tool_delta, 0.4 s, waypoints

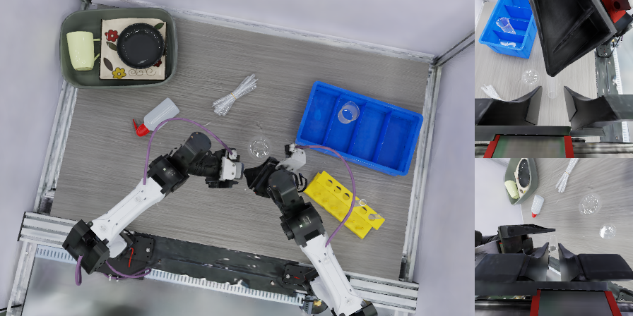R 48 1285 118, -38 65 66, 76 63 -17, 20. L 7 1325 122, 87 49 -10, -10 -1 -99, 48. Camera 1526, 1 99 12, 100 -1 0

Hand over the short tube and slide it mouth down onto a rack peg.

R501503498499500499480 L500501458499500501501
